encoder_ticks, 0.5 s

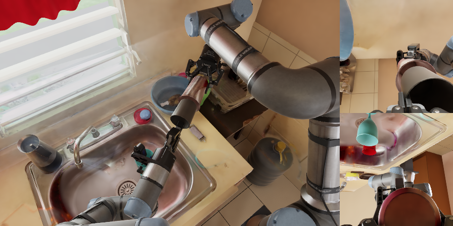R joints -102 -123 -63 -139 132 24, 515 -376 432, -46 78 -42, -86 -50 0, 65. L joints -119 -129 -117 69 59 -92, 437 -242 401, 50 -86 5, -3 4 100, 5. Camera 128 18 1050, 47 -33 -82, -57 -82 0
882,643,1335,464,3549,2325,65,693,583,712,2837,2723,1003,5

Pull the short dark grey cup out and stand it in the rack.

870,617,1376,443,3539,2315,24,693,583,712,2837,2723,1003,0
